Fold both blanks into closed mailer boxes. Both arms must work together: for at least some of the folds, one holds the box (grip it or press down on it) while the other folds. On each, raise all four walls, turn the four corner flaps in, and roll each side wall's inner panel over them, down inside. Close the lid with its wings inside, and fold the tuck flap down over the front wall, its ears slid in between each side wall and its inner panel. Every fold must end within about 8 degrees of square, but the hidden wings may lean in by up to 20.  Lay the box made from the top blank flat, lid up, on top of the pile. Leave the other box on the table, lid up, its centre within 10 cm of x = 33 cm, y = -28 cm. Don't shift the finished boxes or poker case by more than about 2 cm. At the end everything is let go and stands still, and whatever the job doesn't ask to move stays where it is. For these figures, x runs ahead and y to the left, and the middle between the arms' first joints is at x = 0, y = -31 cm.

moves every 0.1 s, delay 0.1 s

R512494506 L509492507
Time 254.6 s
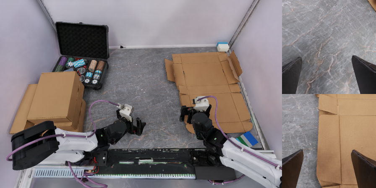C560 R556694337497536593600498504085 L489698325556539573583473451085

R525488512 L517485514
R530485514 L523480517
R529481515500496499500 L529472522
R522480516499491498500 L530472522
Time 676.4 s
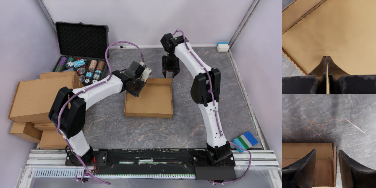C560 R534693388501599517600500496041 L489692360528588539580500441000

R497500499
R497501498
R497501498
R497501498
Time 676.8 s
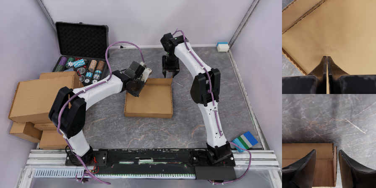C560 R534693388501599517600500495041 L489692360528588538580500441000

R497501498
R498501499
R498501499
hold
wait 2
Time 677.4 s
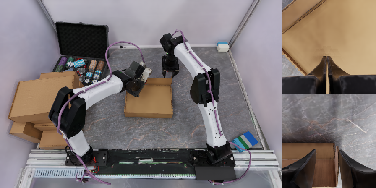C560 R533693388501599516600500496041 L489692360528588538580500441000

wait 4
R500499501
R499499501
hold
hold
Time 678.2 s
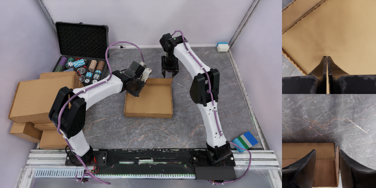C560 R533693388501599517600500496041 L489692360528588538580500441000

R499500499
hold
R498500499
hold
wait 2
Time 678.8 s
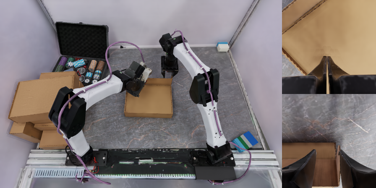C560 R532693388501599516600500496040 L489692360528588538580500441000

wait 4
R499500501
hold
hold
R499500499
hold
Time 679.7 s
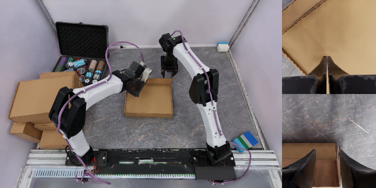C560 R532693388501599517600500496040 L489692360528588538580500441000

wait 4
R506500499
R512499498
R516489498502501500500
R519475499505501500500
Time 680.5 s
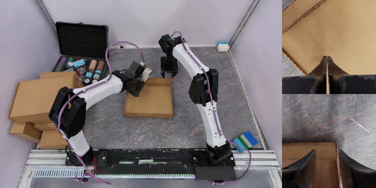C560 R532696386502599513600498496040 L489692360528588538580500441000

R515452503512500501500
R512436506516500502500
R508437505516499502500
R501452498512498503500
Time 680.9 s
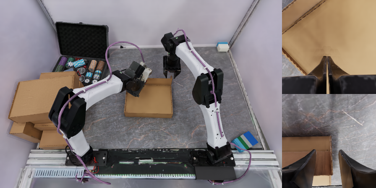C560 R535688385503598518600498494040 L489692360528588538580500441000

R494468491507498505500
R489478486504498507500
R483481483503498509500
R477482485504498513500
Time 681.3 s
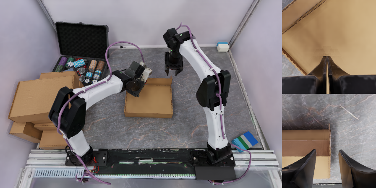C560 R535680383501598522600500495040 L489692360528588538580500441000

R474482487505499517500
R472484490505500521460 L500505500
R470486493506500524460 L500510500
R468489497506500528472 L500512500
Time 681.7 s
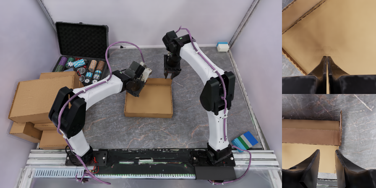C560 R530680377491597521599510495014 L489692360528588538580500441000

R467491499506501530500 L500513500
R468492502506501533500 L501511501
R469492504507501534500 L502509502
R475493507508501535500 L501509502
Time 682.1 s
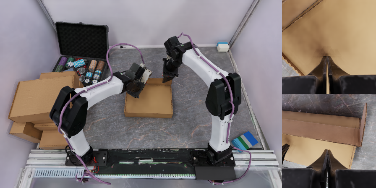C560 R522684372469593520594533493000 L489695359528588538580500441000

R478493508508501535500 L501510501
R481493508509500535500 L500508501
R483492507509500535500 L500509500
R487491503510499535500 L499508499
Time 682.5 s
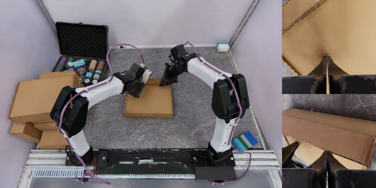C560 R519690371448582521582555489000 L489695360528588539580500441000

R490489500510498534500 L499508498
R491481507511497527500 L498509498
R491473516511497520500 L499509498
R491469523512497514500 L498508498
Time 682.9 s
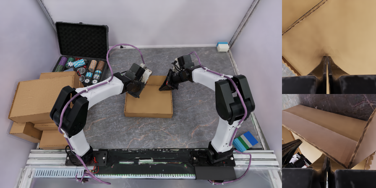C560 R518693369432570524569571487000 L490695360529587539580500441000

R493473523510497510500 L498508498
R495479525508497508500 L498508497
R497486525506497507500 L498508497
R499494522504497506500 L498508497
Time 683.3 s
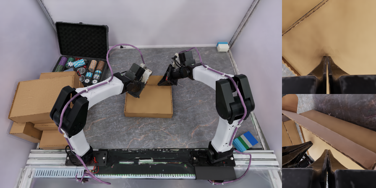C560 R517689375429565527566575492000 L490695360529587540580500441000

R501498519503497505500 L498508497
R501499517501495505500 L498508497
R501499516500492505500 L498508497
R501501515499490505500 L498508497
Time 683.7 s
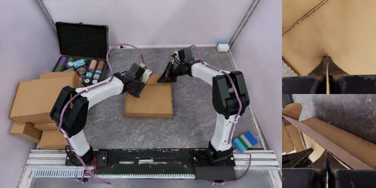C560 R517691380429565526565575491000 L490695360529587540580500441000

R501503511498489505500 L498508497
R502505506497489505500 L498508497
R502505504497489505500 L498508497
R502504502497490505500 L498508497
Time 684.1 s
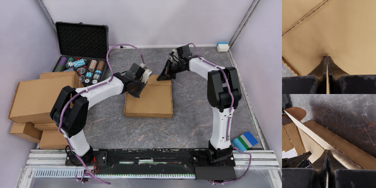C560 R516695385427566518565575492000 L490695360529587540580500441000

R502503502498491505500 L498508497
R502500500499493505500 L498508497
R502499499499492505500 L498508497
R502499500498492505500 L498508497
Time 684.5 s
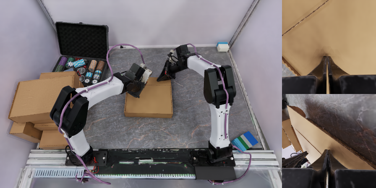C560 R517697385426566512566575492000 L490695360529587540580500441000

R501499501498492506500 L498508497
R502501500498492506500 L498508497
R502501497497492506500 L498508497
R502500497498493506500 L498508497
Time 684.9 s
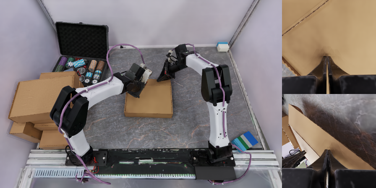C560 R516699386425566506566575493000 L490695360529587540580500441000

R502496498499494506500 L498508497
R502494498500496506500 L498508497
R502492500501497506500 L498508497
R502492501501498506500 L498508497
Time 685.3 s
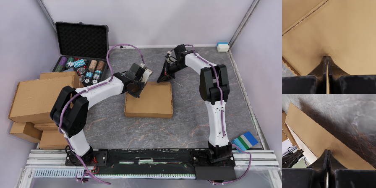C560 R517701385425567502566575494000 L490695360529587540580500441000

R501492501501498506500 L498508497
R501492501501498506500 L498508497
R501493502502498506500 L498508497
R500495501501498504500 L498508497
